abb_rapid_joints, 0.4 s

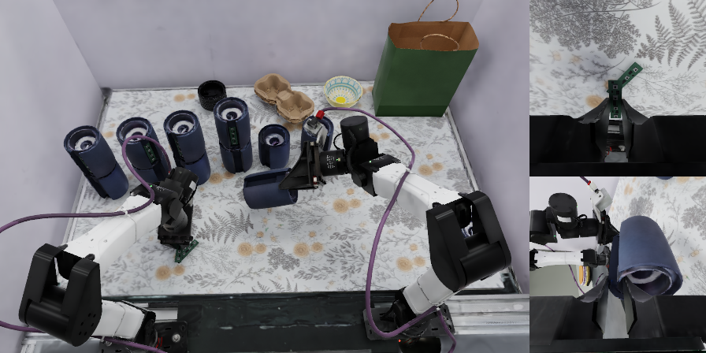R joints 18 89 54 3 -60 38, 287 -43 190, 13 95 -28, 36 -31 -88, 18. L joints -24 80 49 -49 -8 -18, 213 224 58, 23 6 -97, -8 -99 -8, 16. Camera -178 11 952, 54 -1 -84, -6 -100 -3
T_ROB_R: MoveAbsJ [18.4,89.2,53.6,3.2,-59.8,38.2], vmax, fine, tool0;
T_ROB_R: g_MoveTo 18.1;
T_ROB_L: MoveAbsJ [-24.2,80.4,49.4,-48.8,-8.4,-18.3], vmax, fine, tool0;
T_ROB_L: g_MoveTo 16.0;

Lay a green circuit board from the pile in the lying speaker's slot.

T_ROB_R: MoveAbsJ [24.8,95.7,44.9,38.0,-54.2,57.1], vmax, fine, tool0;
T_ROB_R: g_MoveTo 0.0;
T_ROB_L: MoveAbsJ [-23.8,79.0,56.8,-59.1,-13.4,-40.7], vmax, fine, tool0;
T_ROB_L: g_MoveTo 0.0;
